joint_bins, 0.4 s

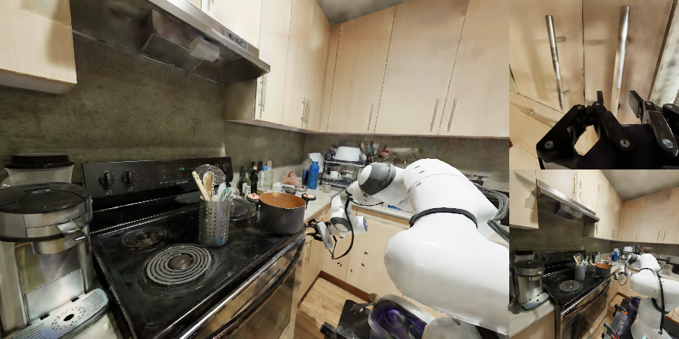R joints -76 66 19 -76 85 147 -51, 668 473 432, 18 85 -49, 1 50 87, 42. Camera -376 149 967, 80 58 -17, 59 -80 6

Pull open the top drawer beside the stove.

138 143 126 149 125 131 136 122
